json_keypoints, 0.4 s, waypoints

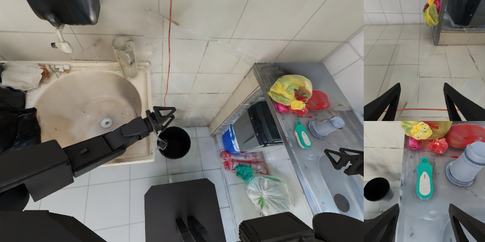R 216 -540 130, 76 -4 -65, -4 -100 1, 70. L 429 95 134, 40 -92 0, 1 0 -100, 61. Camera 184 153 623, 39 -17 -90, -13 -98 12
{"right": {"points": [124.8, -535.3, 208.7, 217.4, -494.9, 129.8, 214.1, -584.5, 131.1]}, "left": {"points": [381.4, 205.2, 133.5, 429.4, 95.0, 93.4, 428.5, 95.0, 174.5]}}

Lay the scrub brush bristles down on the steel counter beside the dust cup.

{"right": {"points": [125.2, -536.8, 214.8, 219.0, -497.1, 137.1, 215.1, -587.0, 138.6]}, "left": {"points": [381.5, 205.2, 133.5, 429.5, 95.0, 92.8, 428.6, 95.0, 175.2]}}
